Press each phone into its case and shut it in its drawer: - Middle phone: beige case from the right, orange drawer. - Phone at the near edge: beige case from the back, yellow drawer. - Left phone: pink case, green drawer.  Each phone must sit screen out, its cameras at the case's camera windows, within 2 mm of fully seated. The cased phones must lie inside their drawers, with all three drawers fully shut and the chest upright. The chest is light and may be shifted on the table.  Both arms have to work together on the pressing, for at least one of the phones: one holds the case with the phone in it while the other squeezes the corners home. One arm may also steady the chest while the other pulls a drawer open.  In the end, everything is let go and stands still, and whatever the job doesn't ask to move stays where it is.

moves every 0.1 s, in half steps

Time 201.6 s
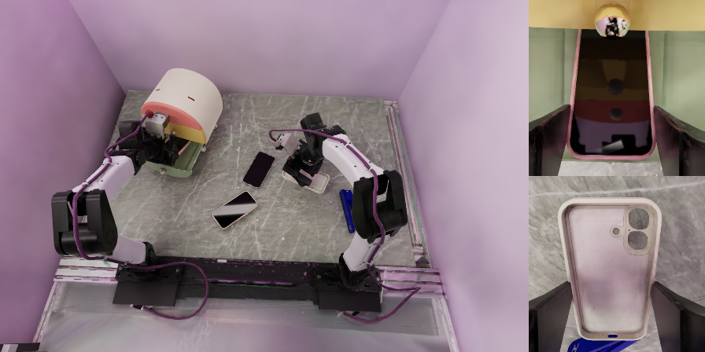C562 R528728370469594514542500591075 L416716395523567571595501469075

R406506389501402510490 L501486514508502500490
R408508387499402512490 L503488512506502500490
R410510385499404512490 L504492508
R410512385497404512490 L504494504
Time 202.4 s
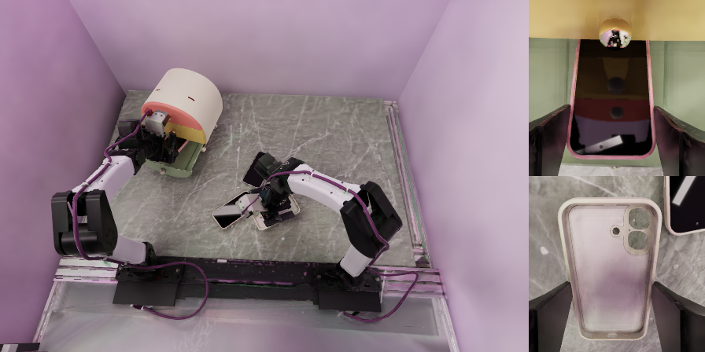C562 R504735335469594484453500588075 L416714397523565573595502469075

R463526438490456509490
R480538457488474505490
R487528475490486505490
R485516481490492507490
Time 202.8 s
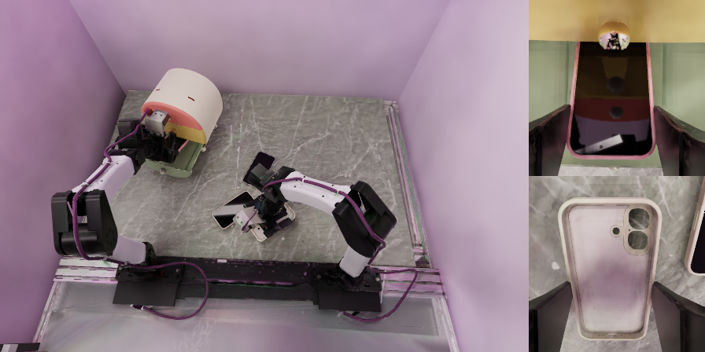C562 R503739330473594478442502582075 L416714397523564573595502468075

R485510487492494508490
R485514487492496508490
R487522485492496508490
R485526485490496509490
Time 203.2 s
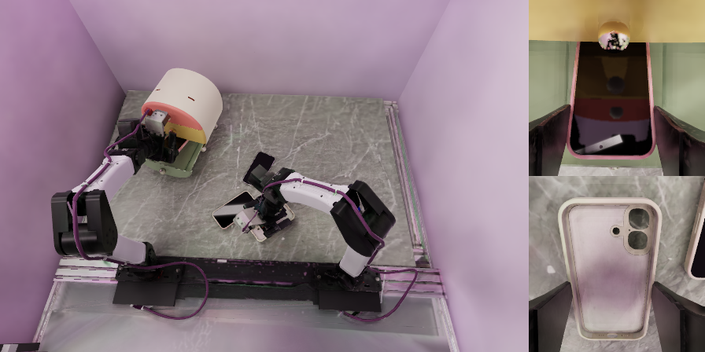C562 R502741330472594479442501581075 L416714397523564573595502468075

R487528485490496507490
R487526485490496507490
R487518485490496507490
R487508483490496509490
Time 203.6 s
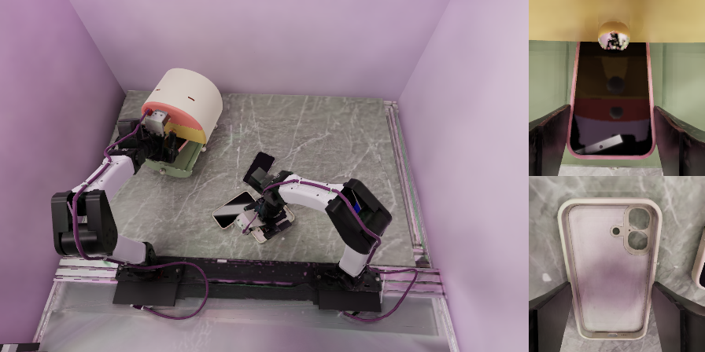C562 R503745330472594478442502581075 L416714397523564573595502468075

R487504483490496509490
R487504483490496507490
R487504483490496507490
R487504485490496507490
R487504485490498507490
R489502487492498506490
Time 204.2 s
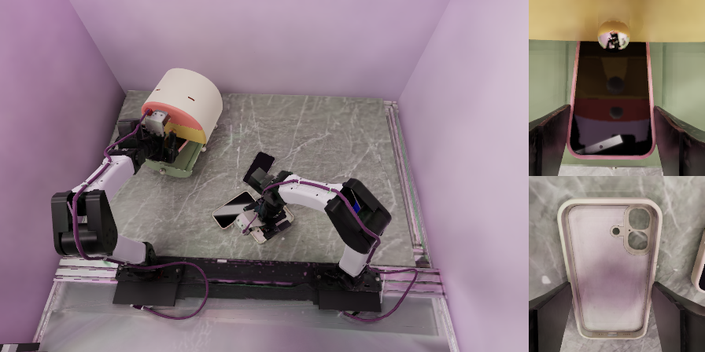C562 R502745330472593478441502581075 L416714397523565573595501468075

R491502486492498504490
R491502486492498504490
R491502486494498504516 L503504510
R491502486494498504516 L505508518
R491502486494498504514 L505508518
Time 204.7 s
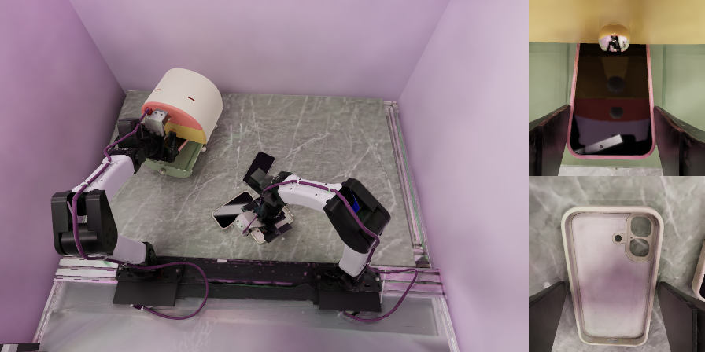C562 R501745328470592475441502581088 L416714397523564573595502468075

R500498496 L505512514
R506474502 L502518508
R510454503502502496500 L500522506502498500490
R508440506 L500524508504498500490
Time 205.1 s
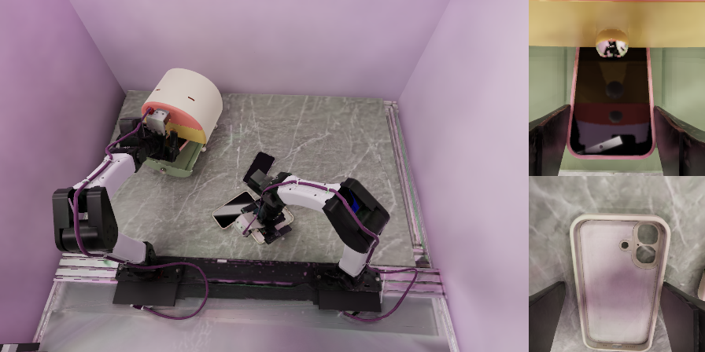C562 R501745326470591472440505580089 L417715398524565572595501467075

R505426510 L498524508508498500490
R501436512506502502500 L498534504512498497490
R503454510506502502500 L498542498514498495490
R506470506 L498538496510498495490
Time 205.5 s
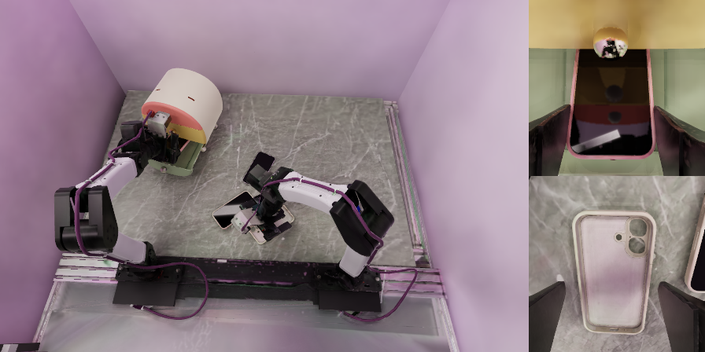C562 R500739327469591472440504580089 L417717398524561575594503467075

R506476508 L500528496506500496490
R504476508 L498514500504500496490
R504476508 L498514500
R502476508 L498516496
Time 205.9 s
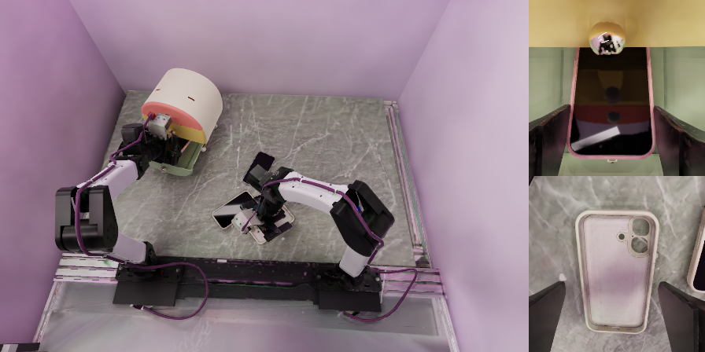C562 R501739326470591472440505580089 L418718399525560576594503467075

R503478510506500500500 L498516496
R501484510 L498516496
R500492508 L498514496
R504500506 L498512496
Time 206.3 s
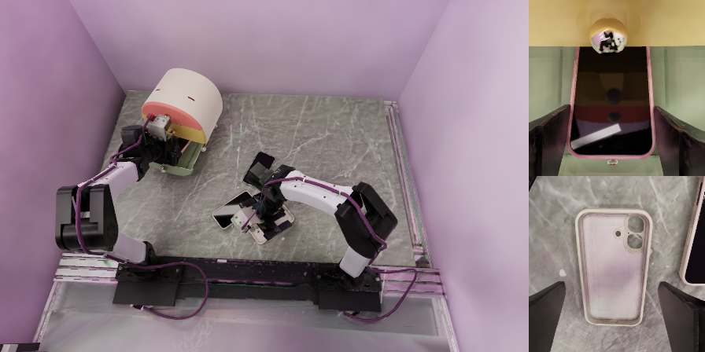C562 R500736327469591473440503580089 L417719399526558577594502467075

R504502504 L498508496
R502502506 L500504496
R500502504 L500504496
L500504496
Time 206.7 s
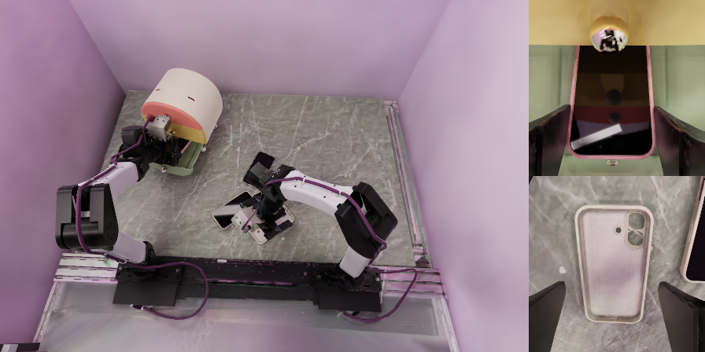C562 R501736327470592474440503580089 L417719399526558577594502467075

L500504496
L500504496
L500504496
L500504496
L500502496
L500502496
L500504496
L500502496
L500502496
L500502496
L500504496
L500502496
R495502518500524500500 L500502496498498500516
